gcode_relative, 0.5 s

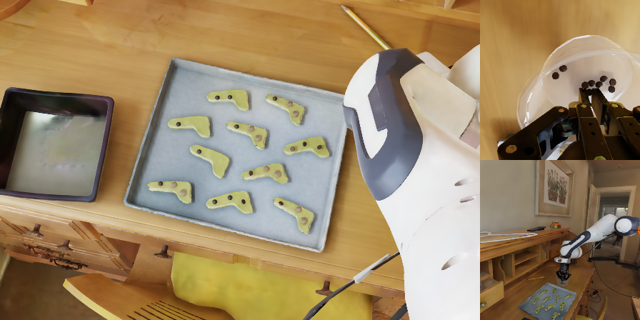R 654 -206 17, 3 21 -98, -99 11 0, 6. Camera 323 -14 843, 36 3 -93, 8 -100 0

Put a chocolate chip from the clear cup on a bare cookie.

G91 G1 X0.0 Y2.6 Z50.4 A0.0 B-0.1 C-0.1 S0.0
